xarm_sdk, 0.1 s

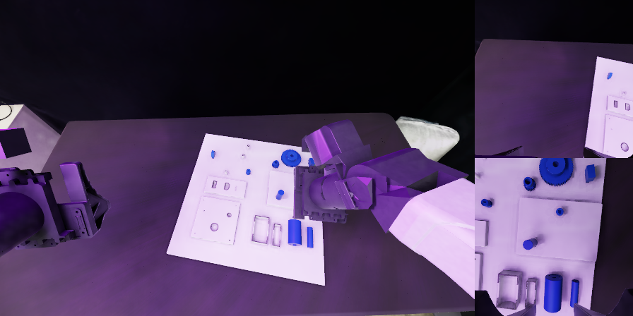R 318 -165 109, 30 -1 -95, -17 -98 -5, 45. L 333 243 230, 73 -1 -68, -1 -100 0, 74. Camera 210 -1 554, 52 -5 -85, -9 -100 0
right.set_servo_cartesian([318.2, -165.3, 109.1, -177.1, -17.4, -10.7])
right.set_gripper_position(522)
left.set_servo_cartesian([332.8, 242.9, 230.4, 179.7, -47.0, -0.3])
left.set_gripper_position(848)

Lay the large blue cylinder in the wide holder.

right.set_servo_cartesian([297.5, -156.6, 79.1, -180.1, -8.8, -12.5])
right.set_gripper_position(535)
